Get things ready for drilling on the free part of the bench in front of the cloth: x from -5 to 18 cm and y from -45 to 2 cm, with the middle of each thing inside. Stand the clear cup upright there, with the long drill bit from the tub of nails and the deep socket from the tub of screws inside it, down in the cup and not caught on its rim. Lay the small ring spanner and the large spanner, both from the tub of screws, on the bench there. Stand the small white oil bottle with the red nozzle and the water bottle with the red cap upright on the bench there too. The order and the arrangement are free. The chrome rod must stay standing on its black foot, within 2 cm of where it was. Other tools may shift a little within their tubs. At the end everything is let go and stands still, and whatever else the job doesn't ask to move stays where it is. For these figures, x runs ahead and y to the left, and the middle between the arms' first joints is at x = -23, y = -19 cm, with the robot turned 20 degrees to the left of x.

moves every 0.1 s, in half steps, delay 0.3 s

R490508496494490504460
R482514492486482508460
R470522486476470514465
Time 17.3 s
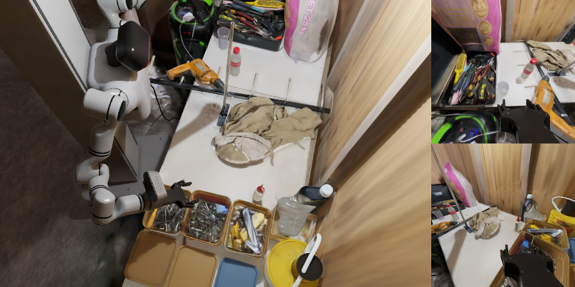C563 R478786344574558535541503409064e396766353 L487788556551585484469501405065e412755552

R460530482468460518484
R456534476464454520494
R456536476462452522500e497444450
R456536474462454522500e495444454
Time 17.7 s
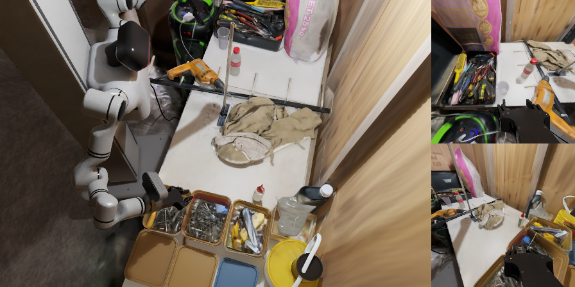C563 R474789343566565538553496415023e397763349 L487788556551585484469501405065e412755552

R456536470460454522500
R458538470460452522500
R462538472462452520500
R464542470462452522500e506470480
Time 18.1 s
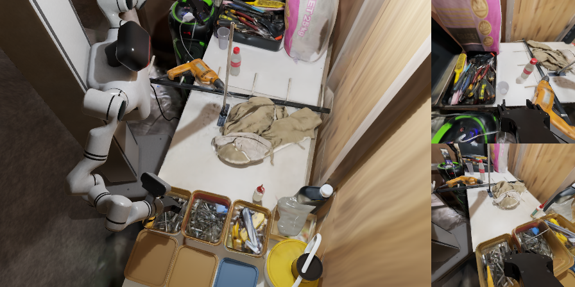C563 R464798338538585536582486445018e397752339 L487788556551585484469501405065e412755552

R466544470462452522500e506472482
R474544468462454518500
R478550472466456518500
R490550484478472512500
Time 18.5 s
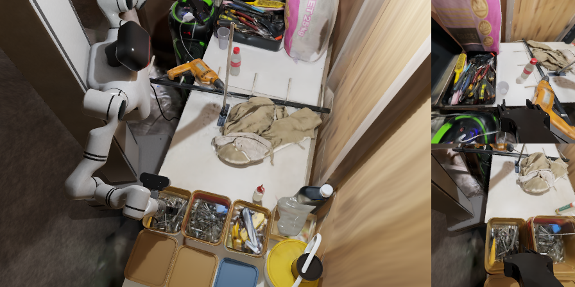C563 R456807333514597520598490482018e399747335 L487788556551585484469501405065e412755552

R498548492488486504500
R500530498496494502500
R500510500
hold
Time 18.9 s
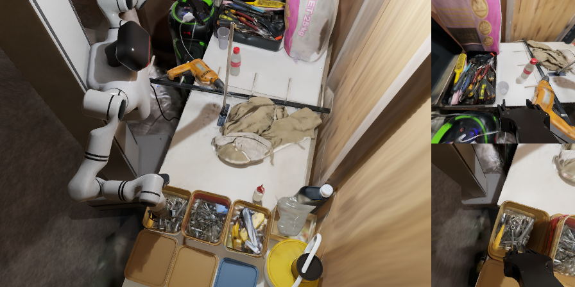C563 R452816328501600502600499507018e401747334 L487788556551585484469501405065e412755552

hold
hold
R498502498
R498506496
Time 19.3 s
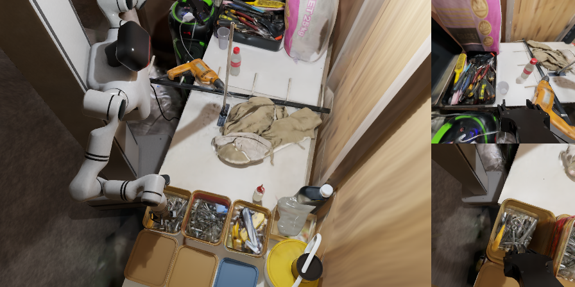C563 R452820328500600501600500510018e401748335 L487788556551585484469501405065e412755552

R496508496
R494508496
R492508496
R494508496
R494508498
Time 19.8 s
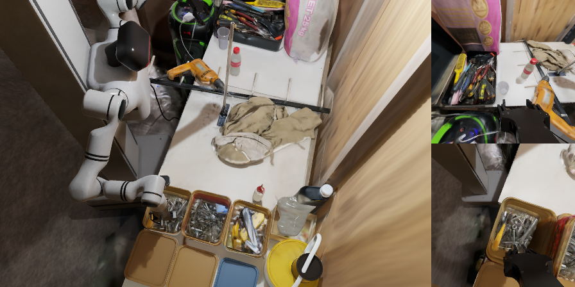C563 R451821327500600500599500510018e401748335 L487788556551585484469501405065e412755552

R494508498
R494510498
R496510498
R496510500
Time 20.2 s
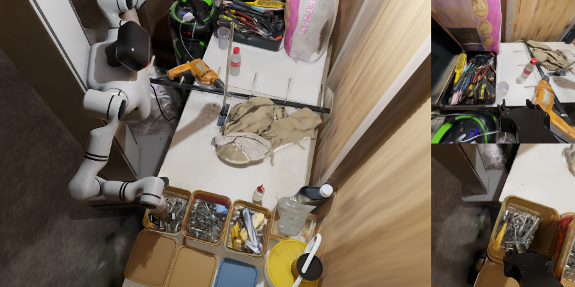C563 R451822326500600500599500510018e400749335 L487788556551585484469501405065e412755552

R496510500
R496510500
R498510500
R498508500
